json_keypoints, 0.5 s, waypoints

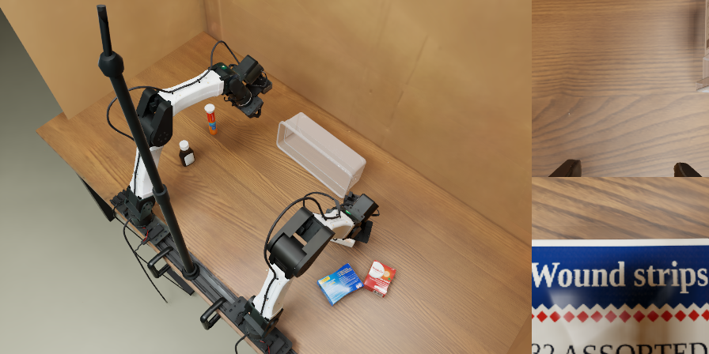R 419 -237 33, 43 20 -88, 41 -91 -1, 97. L 483 221 170, 41 -2 -91, -5 -100 0, 39. Camera -205 -472 1302, 39 36 -85, 68 -74 0
{"right": {"points": [367.1, -261.5, 139.0, 394.7, -183.8, 34.0, 442.8, -290.4, 32.9]}, "left": {"points": [434.4, 223.4, 279.4, 481.9, 191.0, 170.0, 484.7, 250.1, 169.7]}}

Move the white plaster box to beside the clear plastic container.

{"right": {"points": [368.6, -261.4, 140.3, 399.1, -189.9, 35.1, 442.3, -284.4, 34.7]}, "left": {"points": [433.8, 222.1, 278.8, 481.9, 190.0, 169.5, 484.4, 250.2, 169.5]}}
